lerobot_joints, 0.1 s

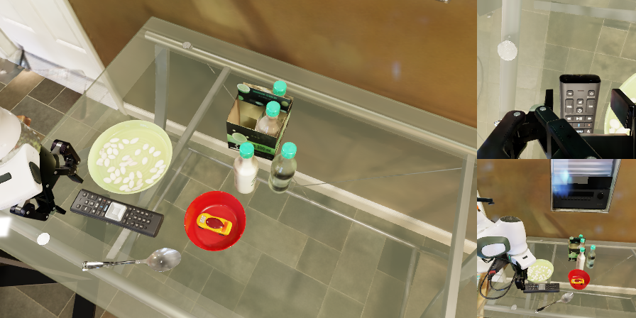R joints 1 -10 8 -170 2 160 27, 319 44 64, -1 0 -100, 35 94 0, 62. Camera 639 -186 633, 3 45 -89, 100 -7 0
{"j1.pos": 0.5, "j2.pos": -9.8, "j3.pos": 8.0, "j4.pos": -170.1, "j5.pos": 2.1, "j6.pos": 160.5, "j7.pos": 27.0, "grip.pos": 71}

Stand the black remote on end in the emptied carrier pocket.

{"j1.pos": 0.5, "j2.pos": -9.5, "j3.pos": 8.1, "j4.pos": -169.8, "j5.pos": 2.0, "j6.pos": 160.8, "j7.pos": 27.4, "grip.pos": 70}
